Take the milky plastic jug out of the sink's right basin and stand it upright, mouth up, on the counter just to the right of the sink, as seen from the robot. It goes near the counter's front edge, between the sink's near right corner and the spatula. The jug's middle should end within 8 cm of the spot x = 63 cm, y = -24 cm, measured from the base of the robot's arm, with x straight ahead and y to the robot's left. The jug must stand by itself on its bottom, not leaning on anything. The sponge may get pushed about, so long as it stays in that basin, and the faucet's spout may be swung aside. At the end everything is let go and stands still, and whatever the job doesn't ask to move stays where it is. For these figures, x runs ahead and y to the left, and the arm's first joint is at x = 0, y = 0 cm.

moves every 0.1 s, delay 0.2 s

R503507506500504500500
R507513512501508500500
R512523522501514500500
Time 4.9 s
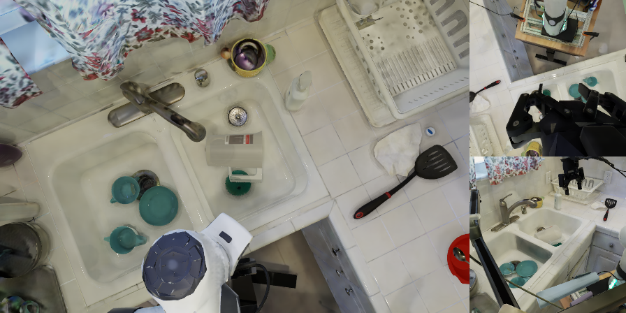C583 R491675208509596475401506487087e500597109

R516531528501518501500
R515531527501518501500
R514533528501519502500
R512533529501520502500
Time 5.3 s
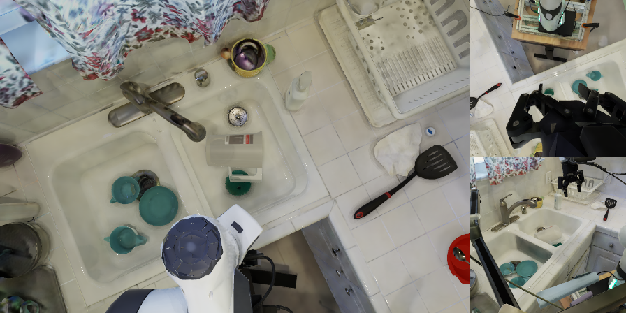C583 R495683215506597475400506501087e501597114

R509528525501519502500
R509529526501520502500
R510530528502521502500
R508525525502519502500
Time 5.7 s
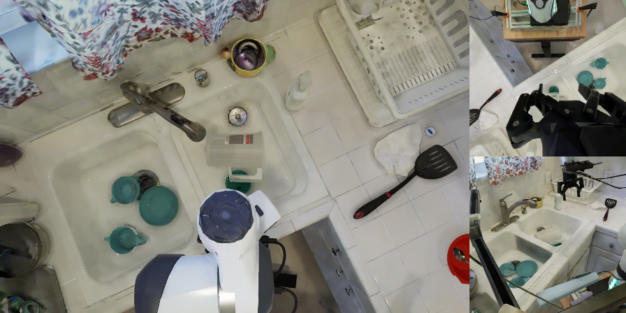C583 R499692221502597475402506517087e502597121

R509528526502520502492
R509530527502522502492
R507525523501519502494
R508528524501520502494
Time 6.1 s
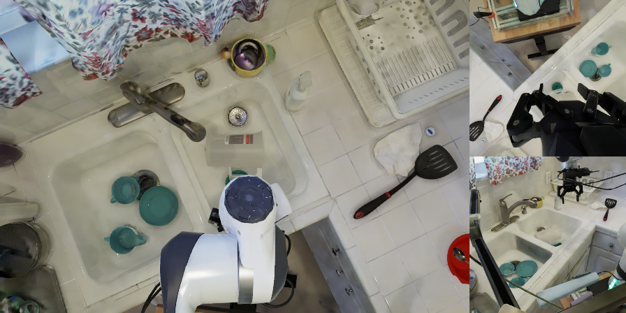C583 R503702229496597478407505537079e504598129

R508530527501522502494
R506523523502518502500
R507527525501519503495
R507530527502522503495
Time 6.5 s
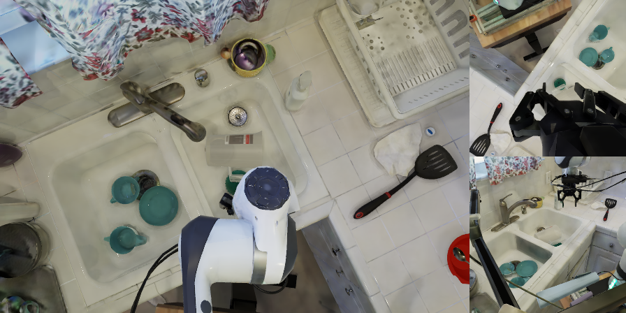C583 R505710233493598480415504552073e505599135

R506523523501518502500
R507527523501520502494
R507530525502522502494
R504523521501518502500
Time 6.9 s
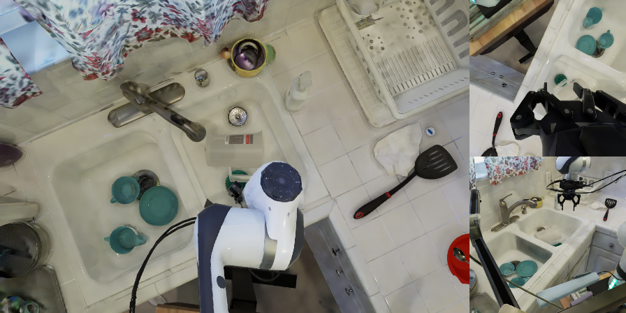C583 R507719239488598483425502566066e507601142

R505527521501520502494
R506531523501522502494
R507536525502526502489
R507540525502527502494
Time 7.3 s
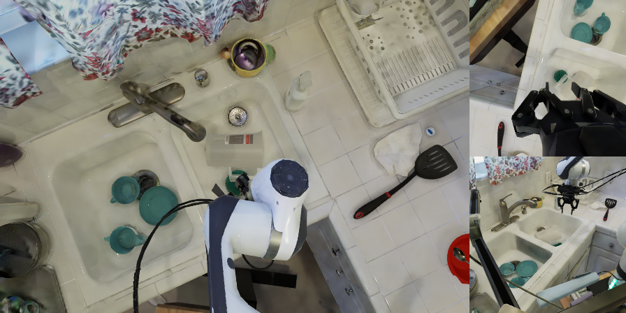C583 R509729245485598488441500581054e509604149

R507542524502528502500
R506542523502528502500
R505542521502528502500
R504541519502528502500
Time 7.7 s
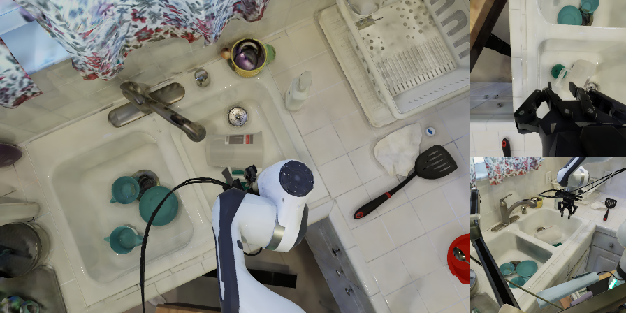C583 R511741251481598495465498594049e511609157

R503541517502528502500
R502541515502528502500
R501544513501521501500
R499545512501514501500
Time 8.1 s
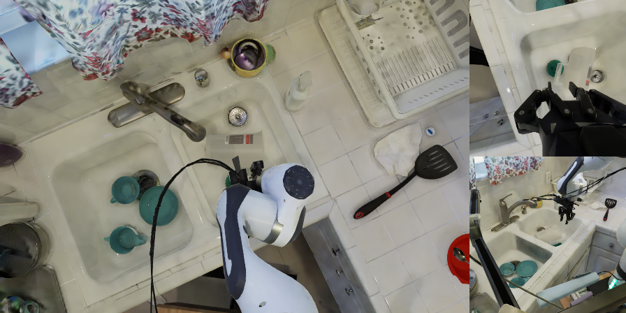C583 R512752255480598502488495599049e512613163

R498543511500509501500
R498530511500506501500
R498525512500504501500
R497521512501503501500
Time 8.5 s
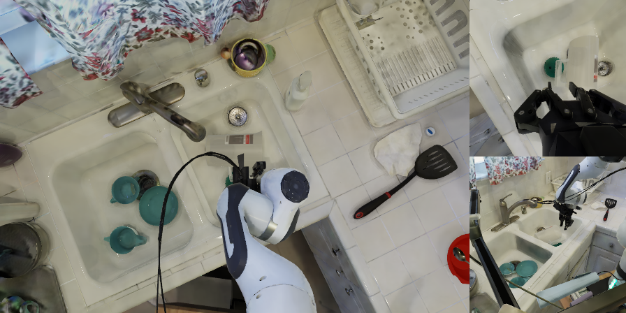C583 R513766256480598504498496600049e513620171

R496519511501503501500
R495518510
R495516509
R495513509
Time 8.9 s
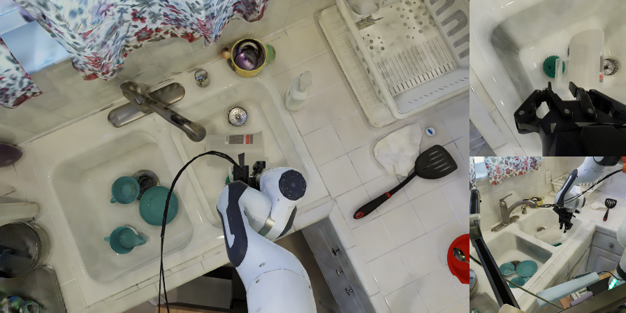C583 R513771257480598504499496600049e513623174

R495511509
R495510509
R495510508
R496509508
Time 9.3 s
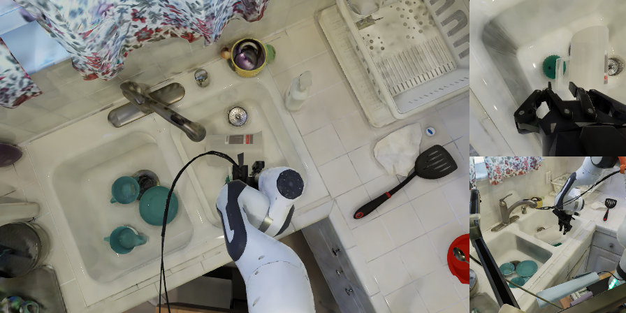C583 R512775257480598504500496600049e513626177

R496507507
R496504507
R496501507
R497500507
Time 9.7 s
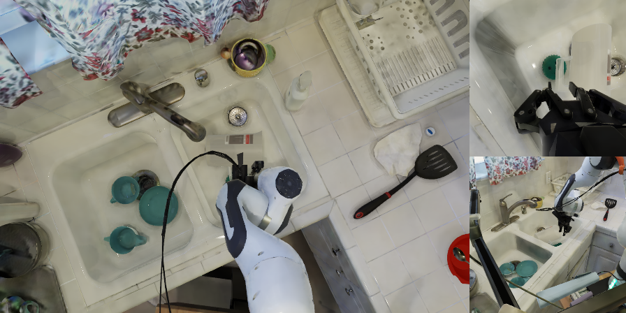C583 R512777258480598504500496600049e514627178

R497499507
R497500505
R498501503
hold
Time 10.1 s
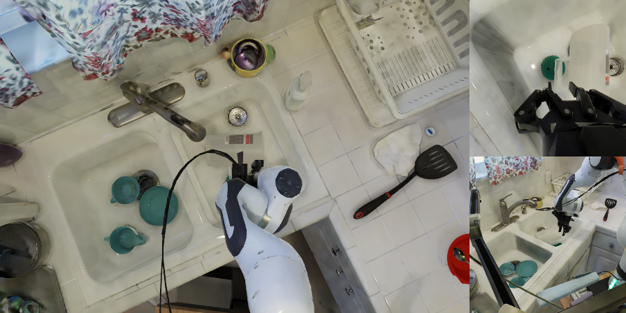C583 R512777259480598505501495600049e514628178

hold
hold
hold
hold
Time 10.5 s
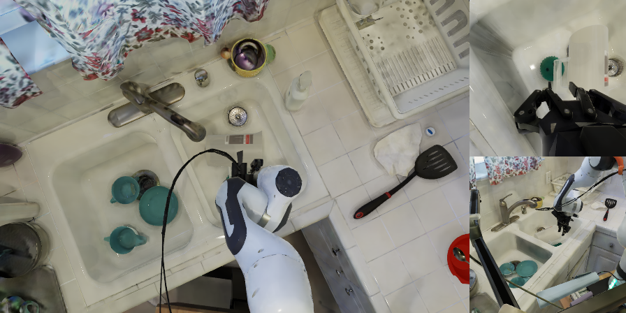C583 R511778259479598505501495600049e514628179

hold
R497505501501500499500
R494511502502501499500
R492519503
R490526503
R491531503
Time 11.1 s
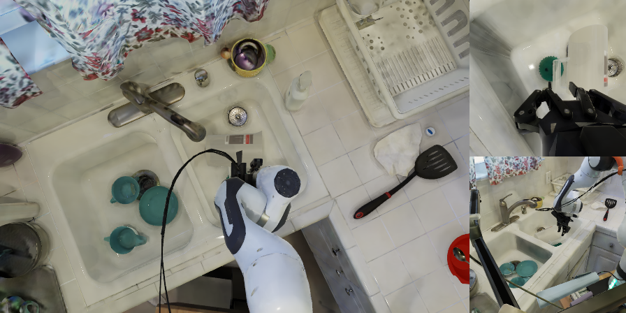C583 R510779260480598507501493600049e513630180

R493531504
R495525504
R496521505
R497517505
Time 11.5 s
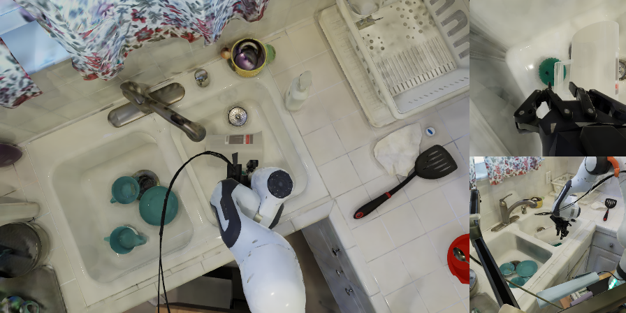C583 R508788260480598507502493600049e513635183

R497515505
R497512504
R497511503
R497510502
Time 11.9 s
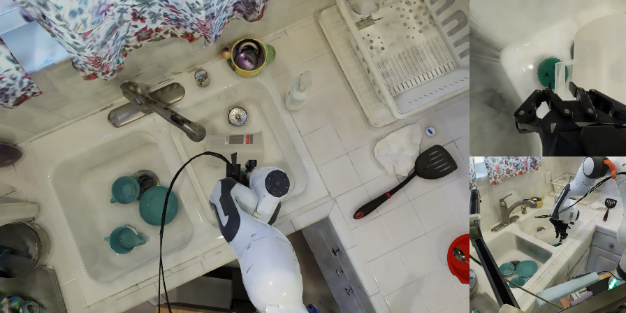C583 R507793261480598507502493600049e513639186

R497510502
R497510502
R497508502
R497505502
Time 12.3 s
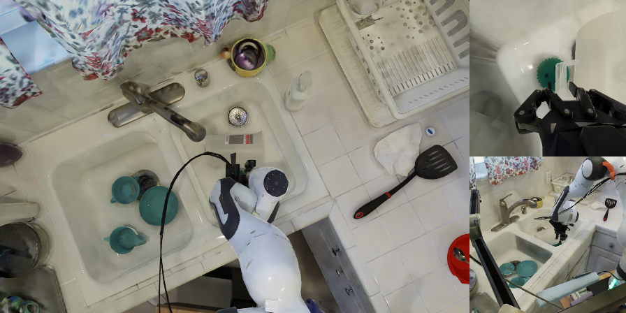C583 R507796261480598507502493600049e513641187

R498503502
R499501502
hold
hold
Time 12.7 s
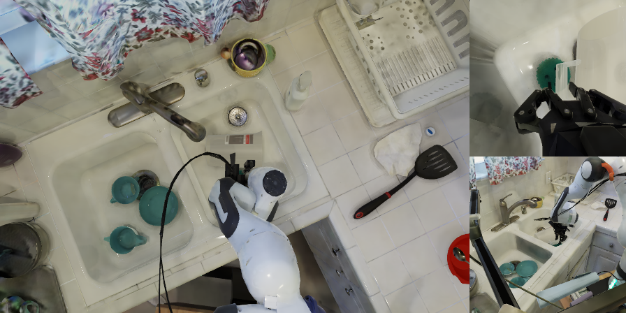C583 R506797261480598507502493600049e513643187

hold
hold
hold
R500500499501500500460
R500500499501500500460
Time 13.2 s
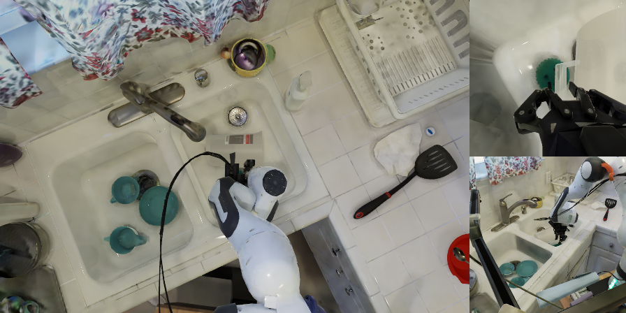C583 R506797262480598507502493600047e513643188

R500500499500500500460
R500500498500500500464
R500500498500500500472
R500499498500500500472
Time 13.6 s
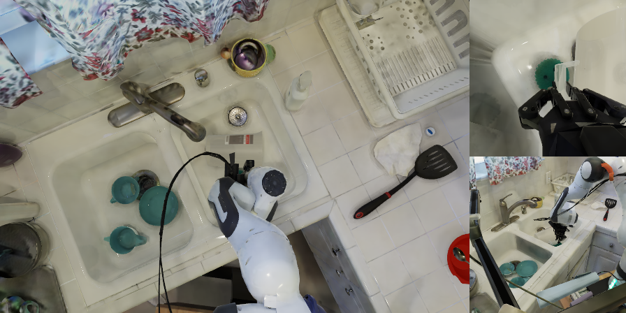C583 R506797262480598508502492600028e513643188

R500499498500500500472
R500500498
R500500498
R500499498
R500499498
R500491498
R500483497
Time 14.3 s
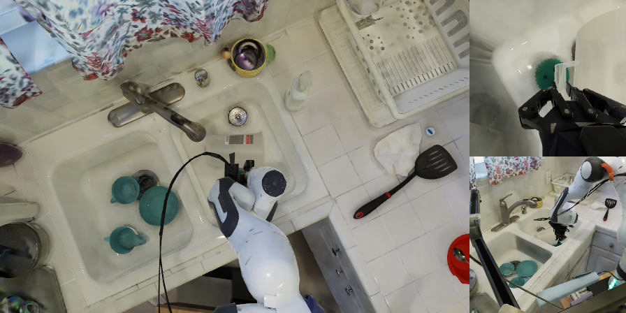C583 R506797262480598508502492600028e513643188

R501466496499500496490
R503450495499500493490
R506430493499501487490
R507416489498501482490
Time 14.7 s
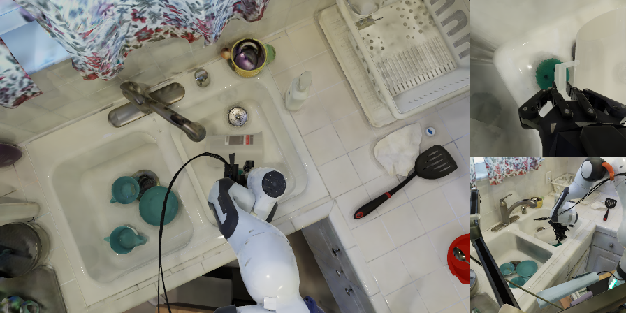C583 R506794262482598509501491600028e510639185

R504431488497502485490
R506428484497502484490
R513427481497502482490
R523422480497503478490
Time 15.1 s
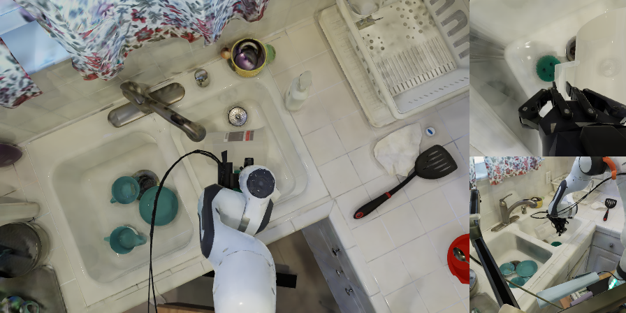C583 R508773261499600508499492600028e498625176

R526415480498504477490
R528414479499504477490
R532415478499504477490
R538419477499504476490
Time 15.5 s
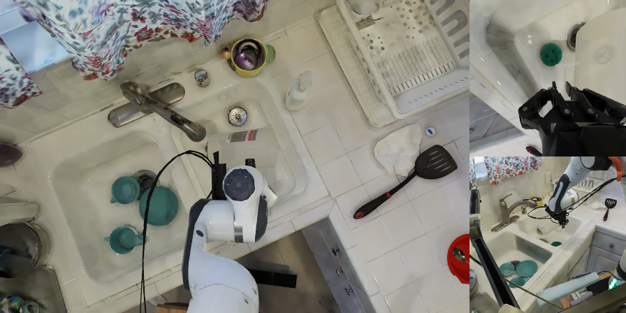C583 R516752257523597506497494600028e490615164

R543421478500504475490
R549426479500504474490
R553429481501504474490
R559435482501503473490
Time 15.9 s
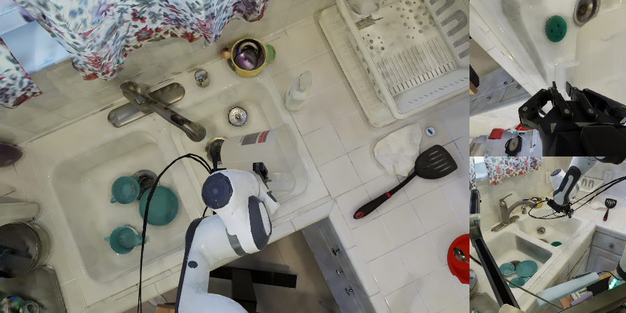C583 R528732251547588503497498600028e491607152

R563438483502503472490
R559449486502503474490
R554457489503503477490
R549463492503502479490
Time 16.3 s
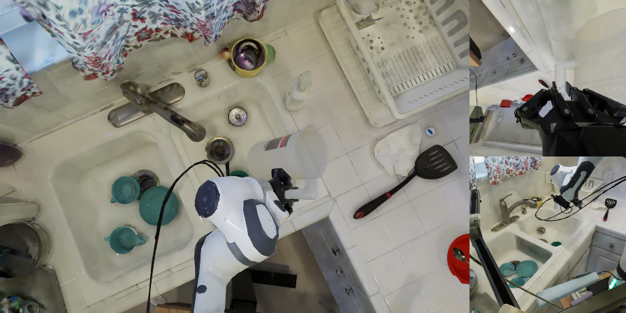C583 R546718246568573501498500600028e494604146

R549468494503502478490
R550470495503502478490
R548473497503502478490
R550477499503502476490
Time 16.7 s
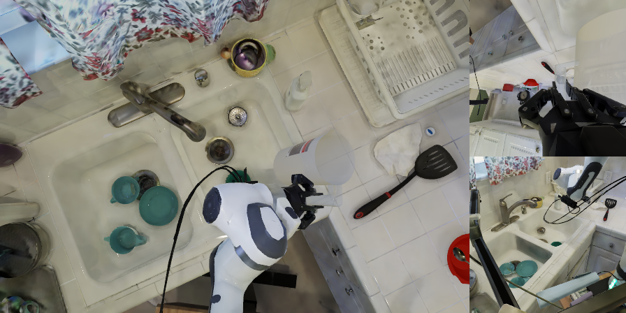C583 R557713242579562501498501600028e495603146

R553481501503501474490
R548483503503501476490
R549488504503501478490
R548492506503501479490
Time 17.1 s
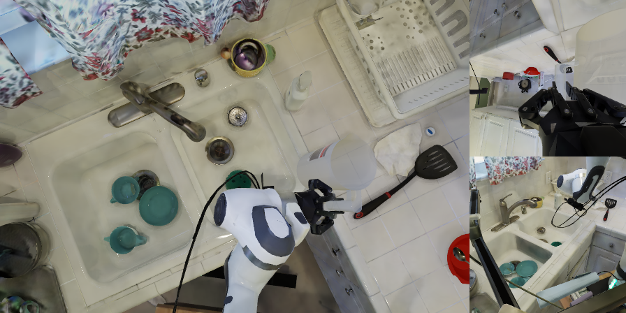C583 R572712239590545499500503600028e492606151

R546493508504500481490
R539498512504499486490
R531501516504498490490
R524500518505498492490
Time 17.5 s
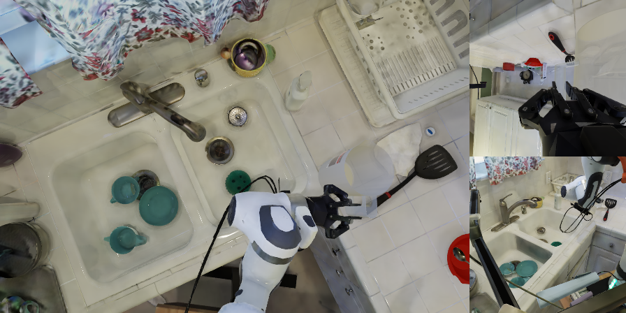C583 R583716235594533497502504600028e488611158

R519498519505498493490
R516496520505497494490
R513495520505497494490
R513493519505497495490
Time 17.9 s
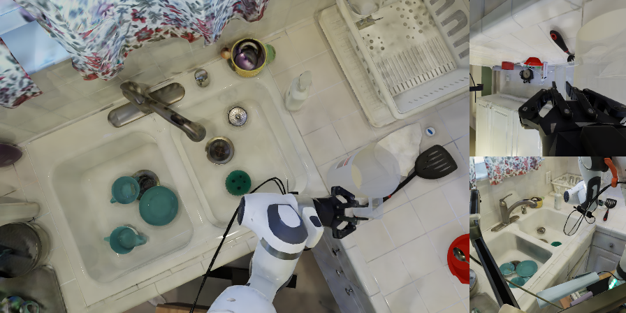C583 R586720235595532497502504600028e486615163

R512493518504498495490
R512493518504498495490
R512493518504498495490
R510491518505498496490
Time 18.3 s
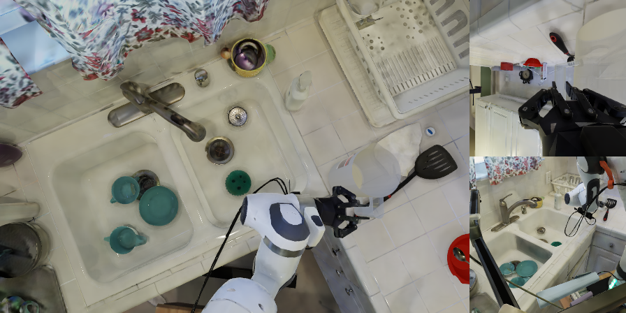C583 R588723235595531497502504600028e485617165

R509488518505498496490
R507486518505497496490e496505504
R506485518505497496490e496504503
R506484517504498496490
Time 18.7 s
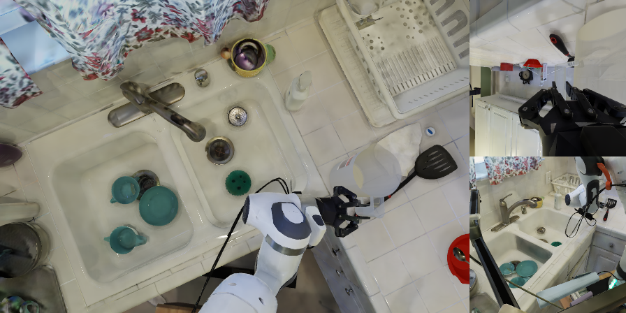C583 R589725236595531497502504600028e485618167

R506484517504498495490
R506485515504498496490
R504488510503498496490
R502493504
